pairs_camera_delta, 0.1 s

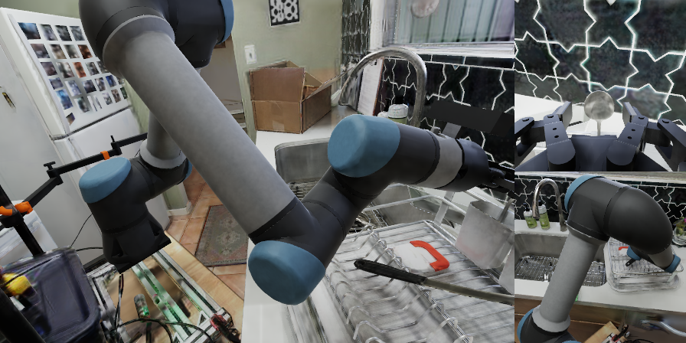R 390 9 391, 95 15 29, 21 40 -89, 60. Camera 435, -14 -89 -44

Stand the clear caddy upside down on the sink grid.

position x=-8 y=-12 z=-8 grip=+7
